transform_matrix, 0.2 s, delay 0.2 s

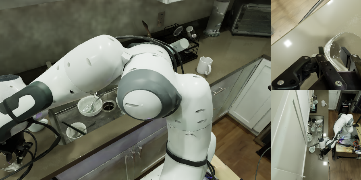R 396 505 80, -14 35 -92, 63 75 19, 36. Camera -89 264 705, 61 -40 -69, -55 -83 0
matrix: -0.763 0.630 -0.145 0.396 0.555 0.753 0.353 0.505 0.332 0.189 -0.924 0.080; gripper: 0.036

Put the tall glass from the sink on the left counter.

matrix: -0.789 0.583 -0.196 0.401 0.501 0.794 0.345 0.406 0.356 0.174 -0.918 0.116
